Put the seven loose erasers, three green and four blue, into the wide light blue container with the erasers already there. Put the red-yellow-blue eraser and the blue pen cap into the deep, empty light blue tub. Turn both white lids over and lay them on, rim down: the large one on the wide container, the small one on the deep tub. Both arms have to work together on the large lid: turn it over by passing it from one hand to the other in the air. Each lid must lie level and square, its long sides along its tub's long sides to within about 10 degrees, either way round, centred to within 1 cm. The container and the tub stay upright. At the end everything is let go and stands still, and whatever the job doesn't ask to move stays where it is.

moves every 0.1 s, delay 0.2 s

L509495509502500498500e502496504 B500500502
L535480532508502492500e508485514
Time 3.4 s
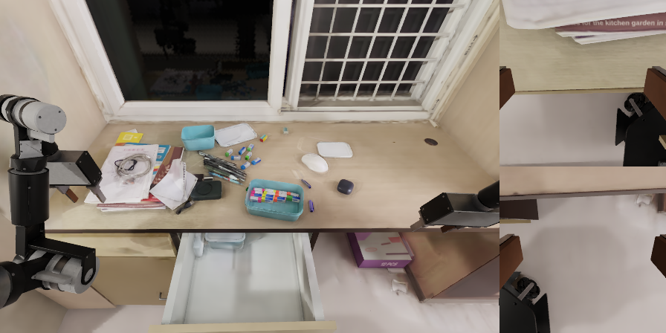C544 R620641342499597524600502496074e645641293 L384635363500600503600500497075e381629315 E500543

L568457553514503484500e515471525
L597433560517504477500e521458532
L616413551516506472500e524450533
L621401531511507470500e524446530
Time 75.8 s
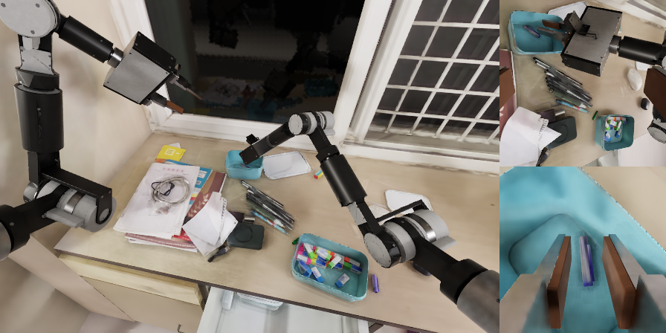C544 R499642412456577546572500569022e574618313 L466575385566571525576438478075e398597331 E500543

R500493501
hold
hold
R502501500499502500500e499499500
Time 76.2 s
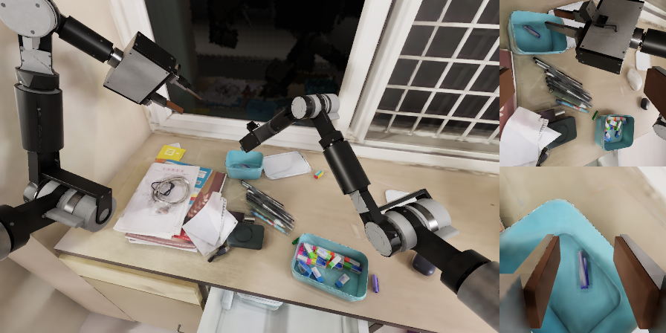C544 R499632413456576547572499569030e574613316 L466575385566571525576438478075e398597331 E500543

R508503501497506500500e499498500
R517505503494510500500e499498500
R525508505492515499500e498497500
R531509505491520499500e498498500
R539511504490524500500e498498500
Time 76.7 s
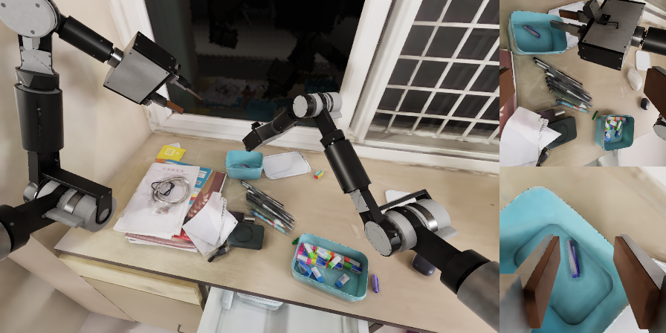C544 R505634414462580547580504559030e574613316 L466575385566571525576438478075e398597331 E500543

R544512503489527500500e498498500
R547512500488530500500e497497500
R548510497489532500500e497497500
R551511494490533499500e498498500
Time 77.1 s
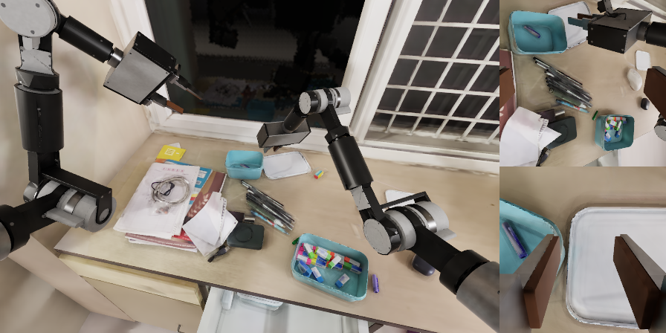C544 R523639414481587544597510523030e573612316 L466575385566571525576438478075e398597331 E500543

R550510491491534499500e498498500
R548509488492533499500e498498500
R544507486493531498500e498497500
R539506485494529498500e498497500
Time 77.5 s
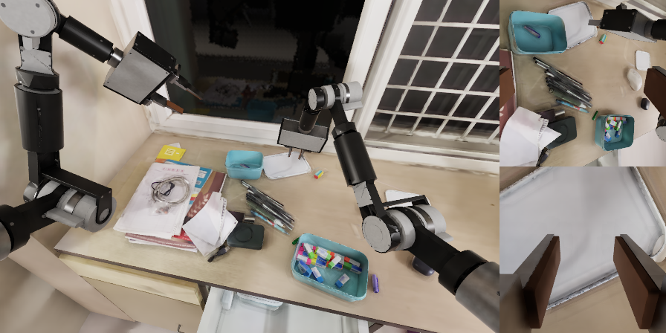C544 R545644411503594535595508470030e572611316 L466575385566571525576438478075e398597331 E500543

R532504486495525498500e498497500
R526503487496521498500e499498500
R519501490498515499500e499499500
R511501494499509499500e499500500
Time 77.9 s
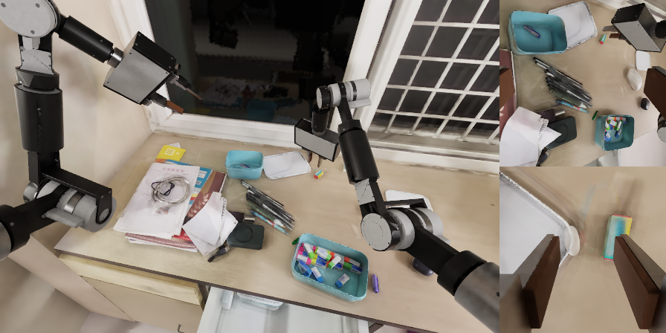C544 R561646404518596522574501433030e571610316 L466575385566571525576438478075e398597331 E500543

R503501498499503500500e500499500
hold
hold
hold
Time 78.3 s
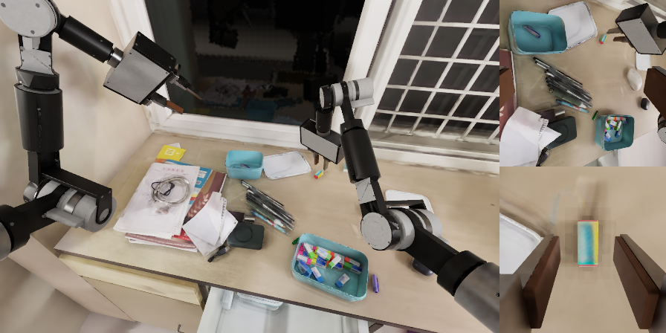C544 R565646402521596518566500425030e571610316 L466575385566571525576438478075e398597331 E500543

hold
R501506500
R501512500
R501514499500501500500
R501514499
R501514499e509509499
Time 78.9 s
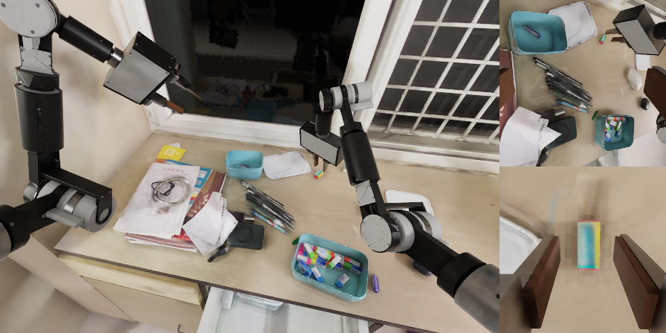C544 R565649402521596518566500425030e571611315 L466575385566571525576438478075e398597331 E500543

R501513499e510509500
R503511500
R501509500
R500505499500500500470
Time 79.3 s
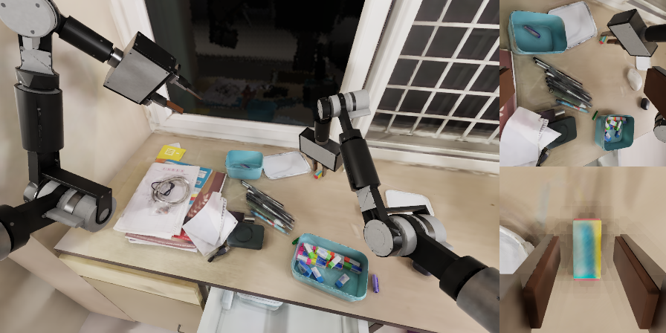C544 R565655401521596518566500425030e574614315 L466575385566571525576438478075e398597331 E500543

R500502499500500500470
R500501500500500500487
R500500500500500500487
R500500500500500500487
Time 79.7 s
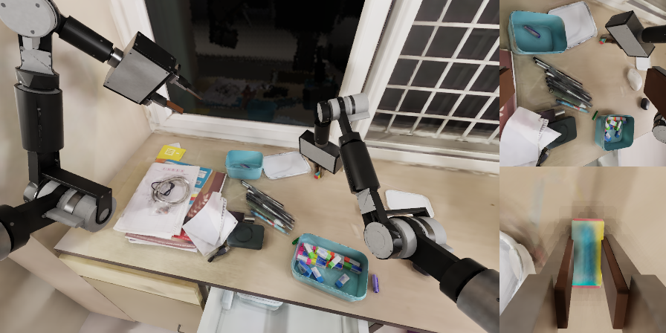C544 R565657401521596518566500425014e574614314 L466575385566571525576438478075e398597331 E500543

R500478500
R500455500
R500470502
R500492501e505497504
Re505500502
hold
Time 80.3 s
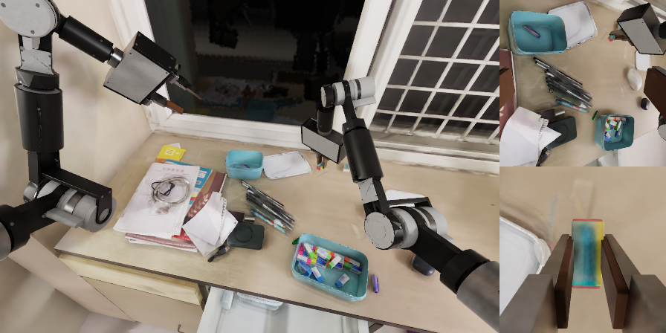C544 R565646401521596518566500425014e574610317 L466575385566571525576438478075e398597331 E500543

hold
hold
hold
hold
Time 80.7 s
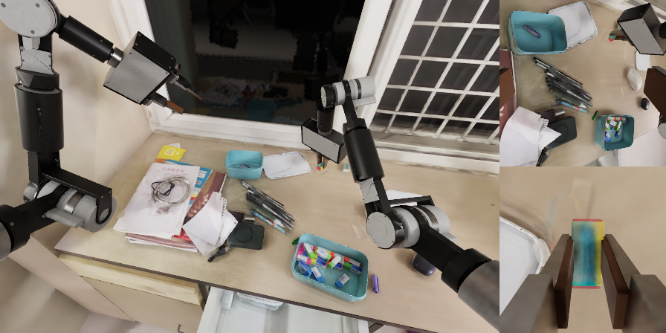C544 R566646401521596518566500425014e574610317 L466575385566571525576438478075e398597331 E500543

R493499503501497499490e498499500
R476497511504487499490e495499499
R454493518507475499490e491499497
R435490520510466498490e488499496
R421488517512461497490e487499495
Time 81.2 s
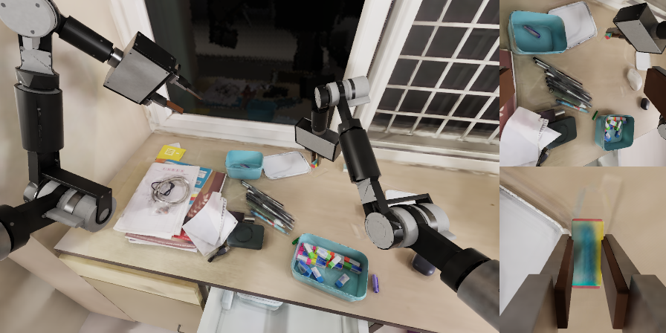C544 R558644405518595525577502436014e573610317 L466575385566571525576438478075e398597331 E500543

R413487512513459496490e486498495
R414487505512461495490e486497495
R424489499511467496490e488497496
R441492496509475497490e492499497
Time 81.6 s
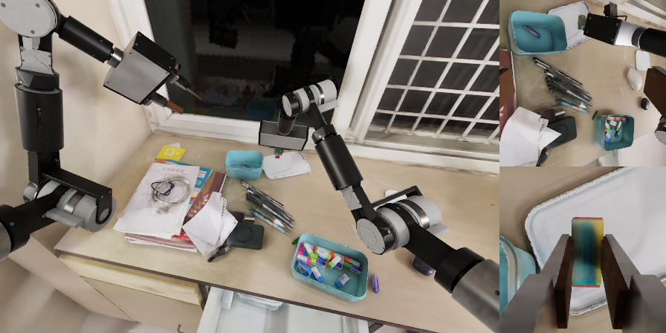C544 R523639412500587549600505491014e568609315 L466575385566571525576438478075e398597331 E500543

R465496495505485498490e495500498
R487498497502495499490e498500499
R498500500
hold
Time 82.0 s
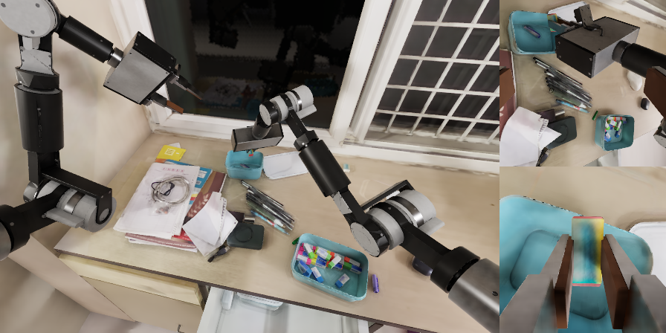C544 R502636412487582556597500523014e564608314 L466575385566571525576438478075e398597331 E500543

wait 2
R499506499
R499512499
R500515499
R501515499
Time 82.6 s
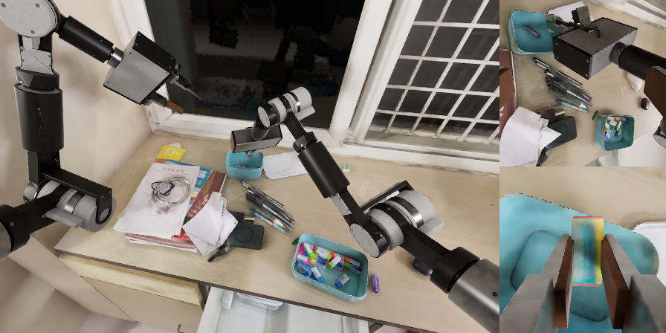C544 R502638412487582556597500523014e564609314 L466575385566571525576438478075e398597331 E500543

R501512499
R500512499
R500514499
R500515499
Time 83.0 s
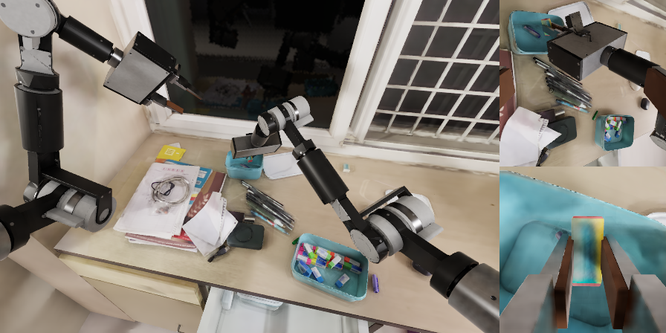C544 R502643411487582556597500523014e565612312 L466575385566571525576438478075e398597331 E500543

R500514499
R501512499
R501510499500500500504
R500509499
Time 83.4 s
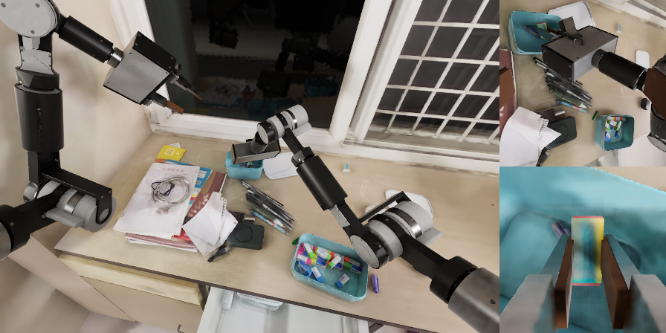C544 R502649411487582556597500523014e565615311 L466575385566571525576438478075e398597331 E500543

R500505500500500500514
R500501500500500500510
R500488500
R500476500
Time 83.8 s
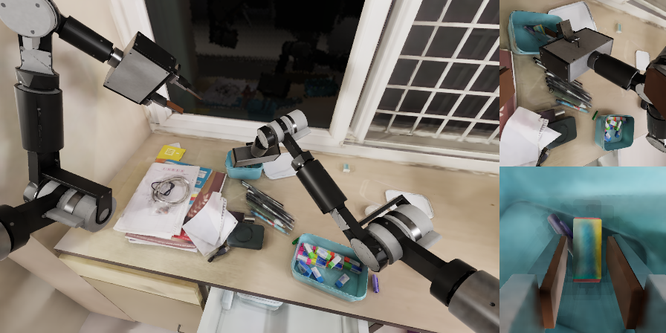C544 R502652411487582556597500523024e565616310 L466575385566571525576438478075e398597331 E500543

R500466501500500500493e502484511
R500461501500500500493e501481512
R500476501
R499495500
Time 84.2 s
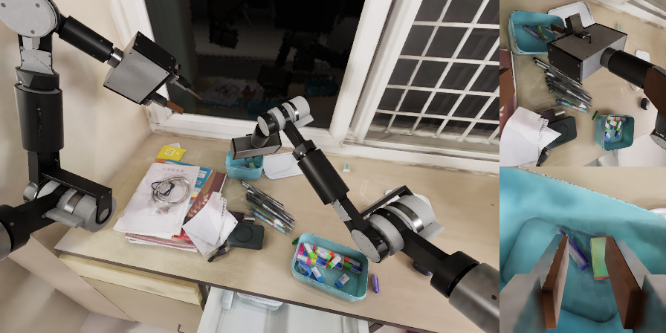C544 R502641411487582556597500523020e565612313 L466575385566571525576438478075e398597331 E500543

hold
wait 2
R507499503e502500501
R527496510498500499500e506499503
R551493517495501497500e511497506
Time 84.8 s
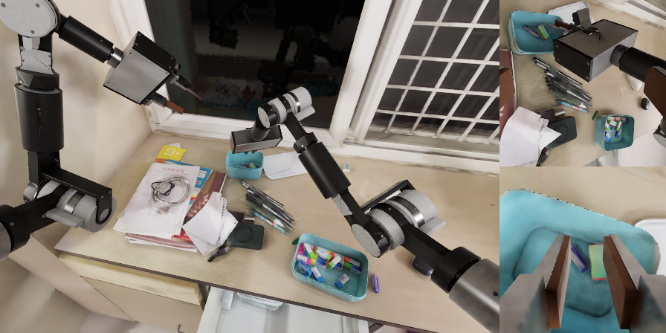C544 R502637411487582556597500523018e566609314 L466575385566571525576438478075e398597331 E500543

R570493521493502497500e515496509
R580495519493501498500e519498509
R584499514492501499500e521499509
R576503508491501500500e519497508
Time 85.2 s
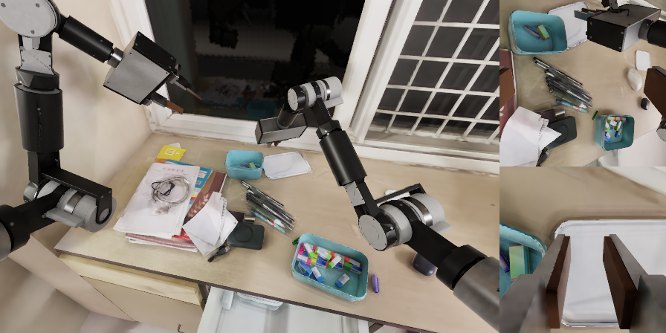C544 R527634418491586550597497522018e570608317 L466575385566571525576438478075e398597331 E500543

R561504503492501501500e515497507
R537503501496501501500e510499504
R514501500e504500501
R503501500
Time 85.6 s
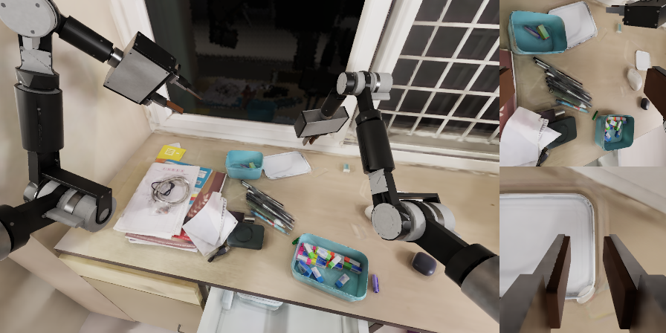C544 R556635420492592539598499522018e577607320 L466575385566571525576438478075e398597331 E500543

hold
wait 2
R500506500
R499512501
R499514501
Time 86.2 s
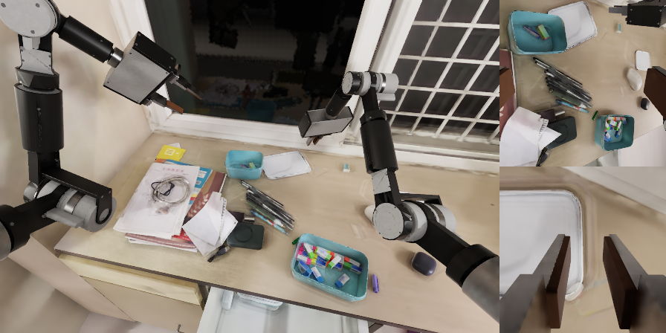C544 R558636420492592539598500521018e578608320 L466575385566571525576438478075e398597331 E500543

R499514500499499500500
R499514500
R500513501
R500513501e508508499
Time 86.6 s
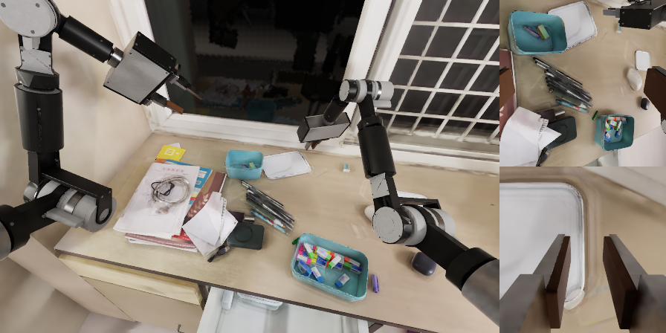C544 R557641421492592538598500522018e579610319 L466575385566571525576438478075e398597331 E500543

R499514500e509508499
R501514500
R500514501
R499514501
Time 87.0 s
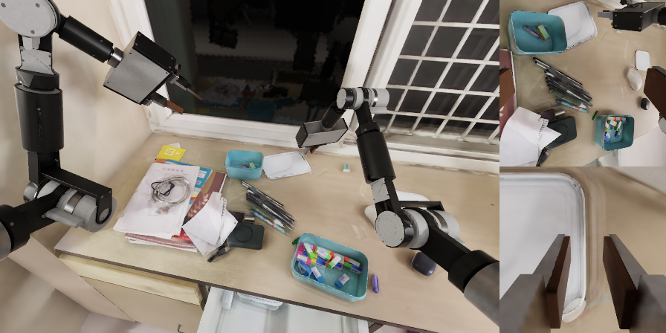C544 R557647421491592538597500522018e581613318 L466575385566571525576438478075e398597331 E500543

R499512500500499500500
R500513500
R500514500
R500510499
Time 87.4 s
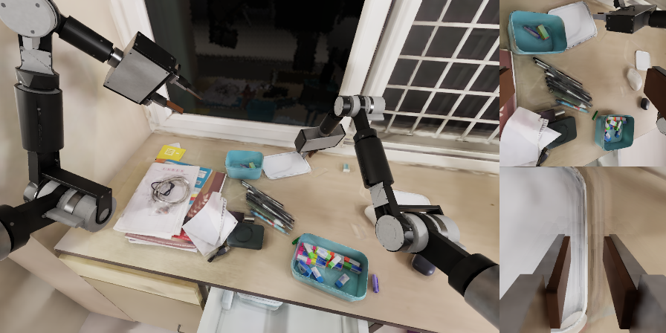C544 R557653421491592538597500523018e581615317 L466575385566571525576438478075e398597331 E500543

R500506499
R500503500500500500482
R500501500500500500482
hold
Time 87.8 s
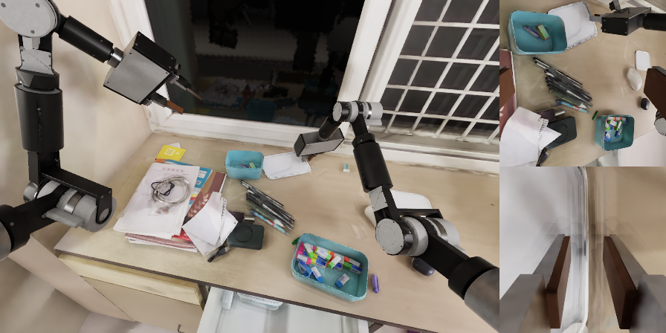C544 R557656421491592538597500523010e581616316 L466575385566571525576438478075e398597331 E500543

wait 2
R508489502
R515478504
R507467488
R496460471e499507496
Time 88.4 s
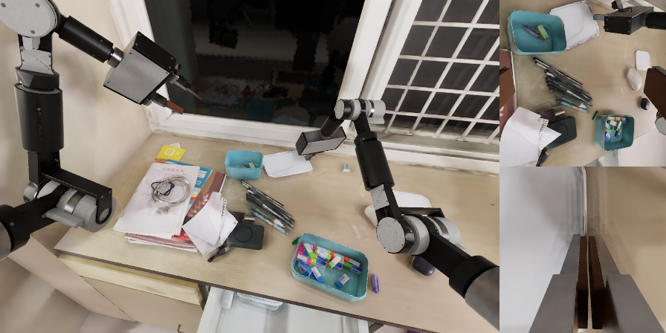C544 R559653422491592538597500523001e582616317 L466575385566571525576438478075e398597331 E500543

R492458467e498506496
R494458467
R495477482
R498495497
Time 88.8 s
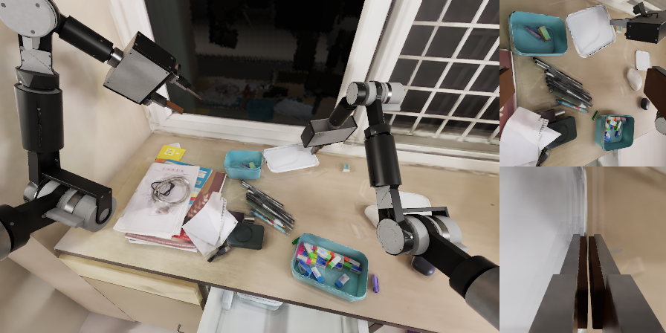C544 R558636410491592538597500523002e582616317 L466575385566571525576438478075e398597331 E500543

hold
hold
L503502499499500498500e500503499
L512506495495500493500e501512496
L524512489490500487500e501523491
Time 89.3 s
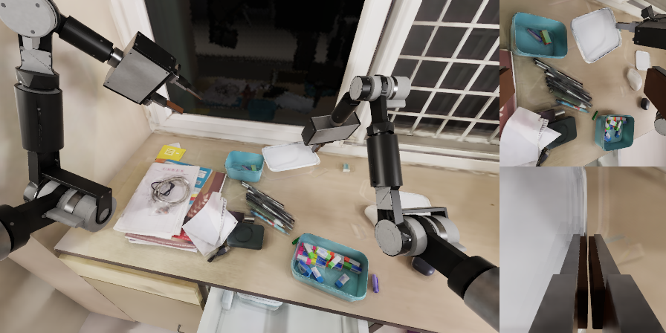C544 R558633407491592538597500523002e581616316 L466576385566571525575438478075e398598331 E500543

L533516483486500481500e501535485
L537516478481499476500e502543479
L538512473475499472500e503549473
L535507470469499469500e503553467
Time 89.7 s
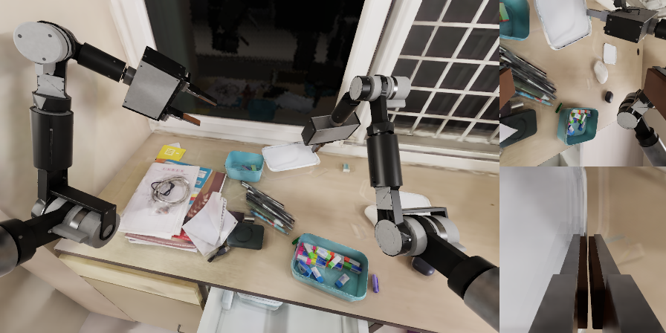C544 R558633407491592538597500523002e581616316 L478580379581556514558419491074e399610326 E500543

L527501471465499467500e503554460
L516496474462499465500e503555453
L503493480459499466500e503551449
L492492488458500467500e503546447
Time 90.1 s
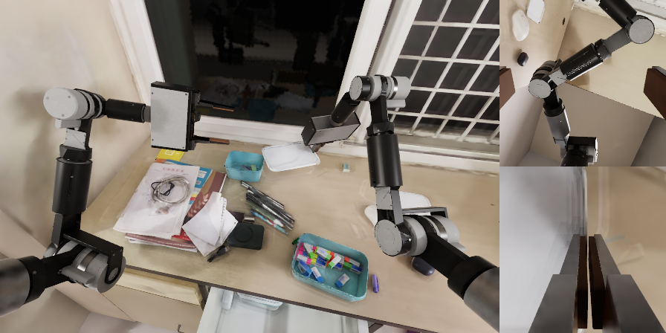C544 R558633407491592538597500523002e581616316 L492579367599512499512408536074e400632311 E500543

L482494496458500467500e503541445
L474500503460501470500e503535446
L468505508463501472500e503529448
L467509510467501475500e502523453
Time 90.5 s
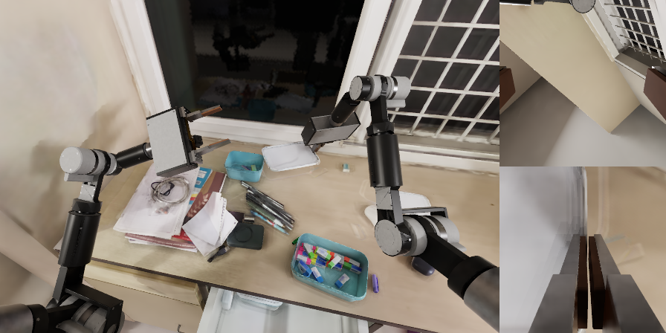C544 R558633407491592538597500523002e581616316 L486575364592462508473453584074e401651288 E500543

L471513509473501479500e501517460
L479512507482501485500e501511471
L487508504489500491500e501506483
L495503501496500497500e500502493
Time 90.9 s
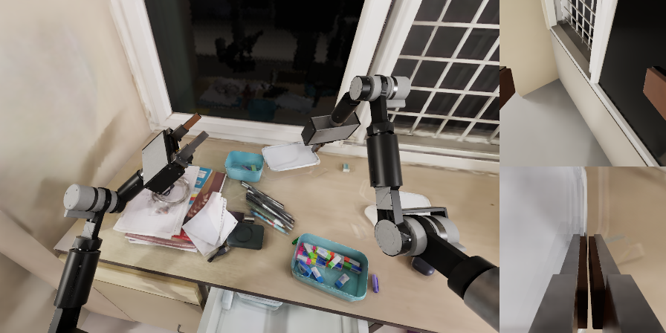C544 R558633407491592538597500523002e581616316 L473578368575441529467505594074e402659271 E500543

L499501500
hold
hold
hold
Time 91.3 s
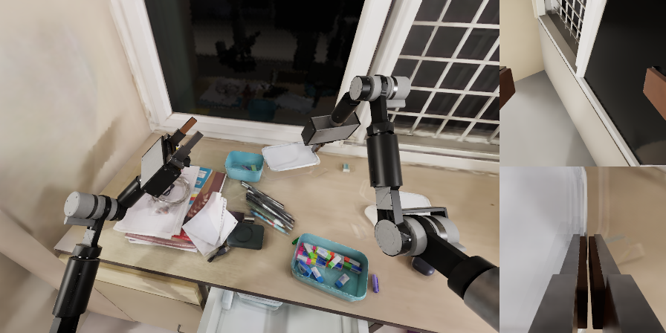C544 R558633407491592538597500523002e581616316 L471580369572439533468513594074e402661267 E500543

R499493505504499499499e501500500
R493474517513494498499e503501501
R484447529525488496500e506501502
R472421532535484494500e509502503
R458403521541480492499e512502503
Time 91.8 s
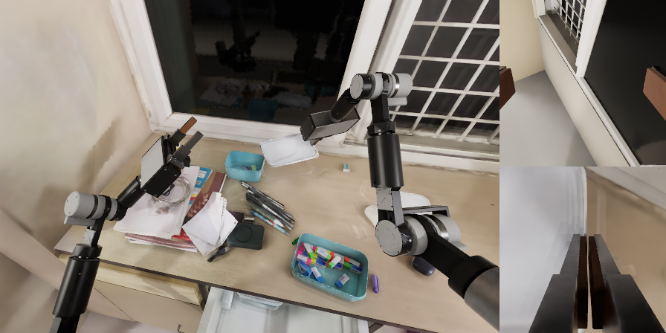C544 R555624413490585551595493529002e582617317 L471580369572439533468513594074e402661267 E500543

R442389502546476490500e514503503
R431391475546474489500e514503503
R423398450545473490500e515502504
R424416432540475491500e514501504
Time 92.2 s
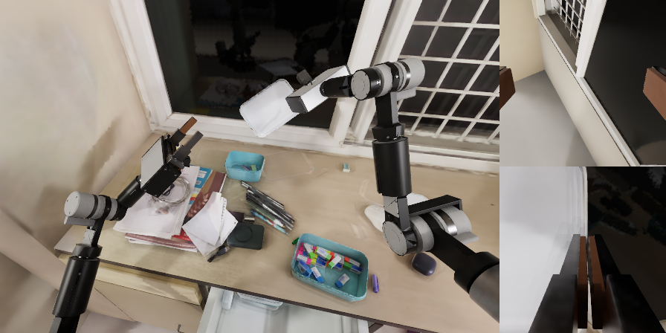C544 R533579418474539588579457543002e587617318 L471580369572439533468513594074e402661267 E500543

R436441427532479492500e511500503
R452463436524483494500e509501502
R472481458514490496500e506501501
R491495486505497498500e502500501
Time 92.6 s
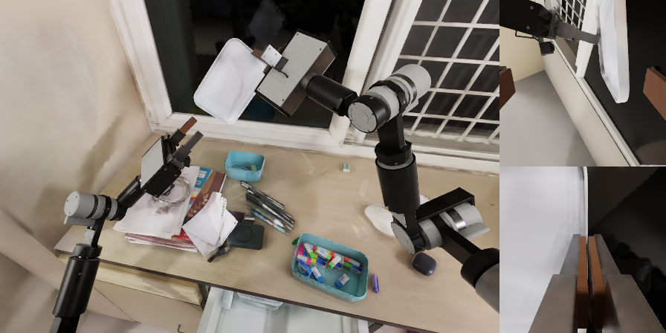C544 R502545391444495583557425534002e592618319 L471580369572439533468513594074e402661267 E500543

R498498498
hold
hold
hold
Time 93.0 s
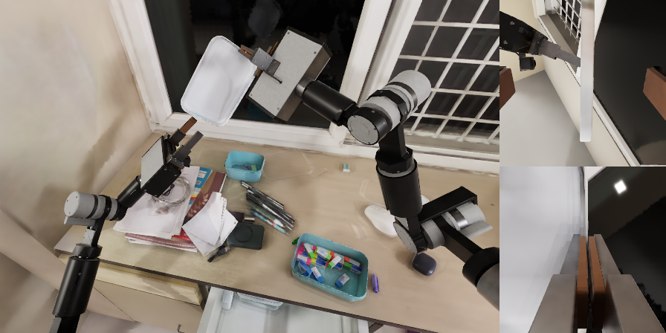C544 R497542384439489579554421531002e593618319 L471580369572439533468513594074e402660267 E500543

L506496504e502498506
L515487511e508494516
L517485512e509492517
L508492505e504496509
L502498501
hold
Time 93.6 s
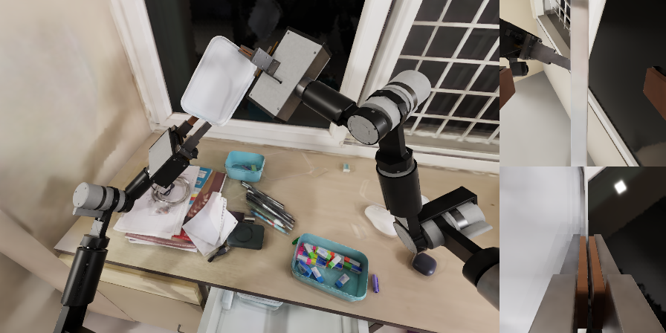C544 R498542384439489579554421530002e593618319 L476575372572439533468513594074e405659272 E500543

hold
hold
L500500500500500500460
L500500500500500500460
L500500500500500500460
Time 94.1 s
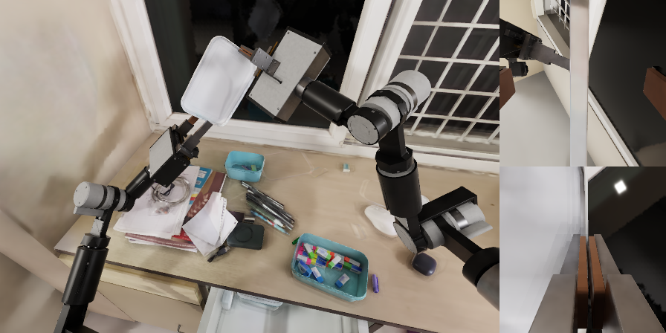C544 R497542384439489579553421530002e593618319 L476575372572439533468513594064e405658272 E500543

L500500500500500500461
L500500500500500500477
L500500500500500500492
L500500500500500500492
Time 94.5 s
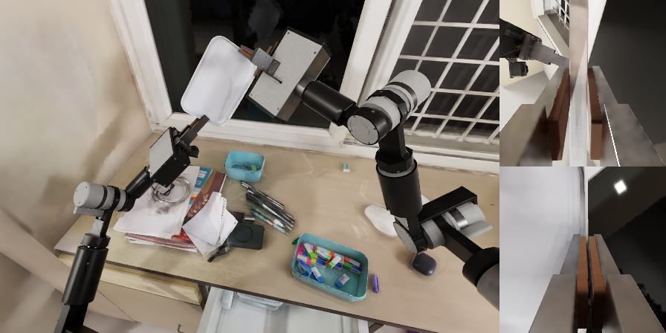C544 R497542384439489579553421530002e593618319 L476575372572439533468513594009e405658272 E500543

L500500500500500500493
R500500500500500500517
R500500500500500500517
R500500500500500500507
R500500500
R500500500
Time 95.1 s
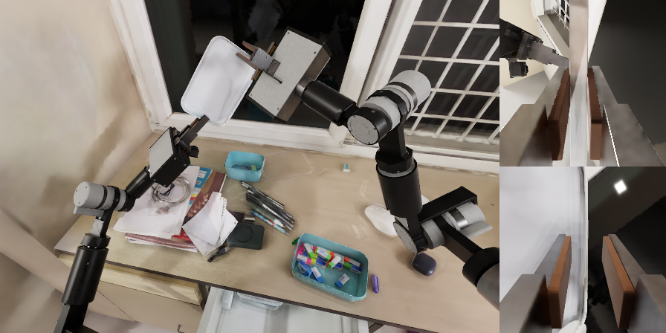C544 R497542384439489579553421530017e594618319 L476575372572439533468513594008e405658272 E500543

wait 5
R508501490e504505498
R523504471e512512494
R526505468e513513494
R513502485e507506497
R502500498
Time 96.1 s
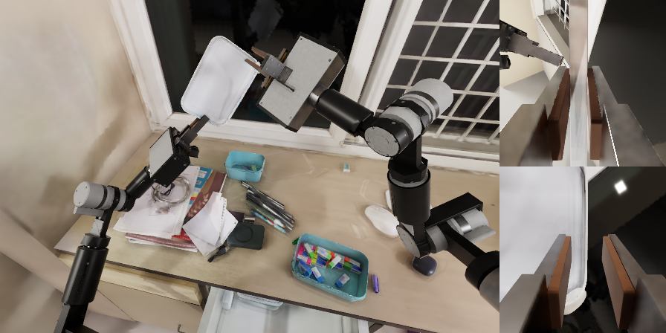C544 R503543376439489579553421531017e596621318 L476575372572439533468513594008e405658272 E500543

hold
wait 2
R504507504498501499500e503501500
R514526517493503495500e511501501
R528549533487505490500e523501502
